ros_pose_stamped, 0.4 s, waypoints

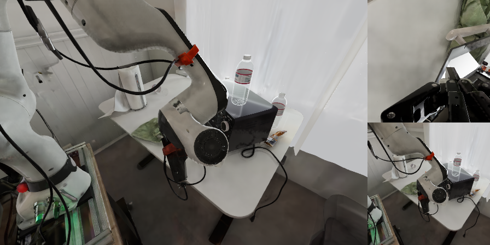R 452 -147 104, 30 64 -71, 15 70 69, 0. Camera 200 -502 567, 42 66 -62, 81 -58 -7
pose: {position: {x: 0.4516, y: -0.1470, z: 0.1037}, orientation: {x: 0.127, y: 0.916, z: 0.363, w: 0.115}}
gripper: {position: 0.0003}

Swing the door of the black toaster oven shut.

pose: {position: {x: 0.4644, y: -0.1280, z: 0.0471}, orientation: {x: 0.129, y: 0.904, z: 0.395, w: 0.096}}
